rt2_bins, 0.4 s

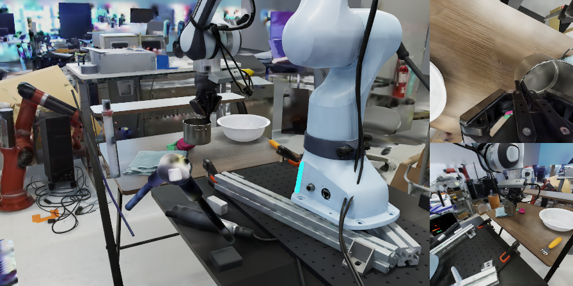R 533 64 133, 0 2 -100, -42 91 2, 3. Camera -597 546 493, 86 -39 -33, -41 -91 0

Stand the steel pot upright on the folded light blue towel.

0 136 163 125 128 128 146 255
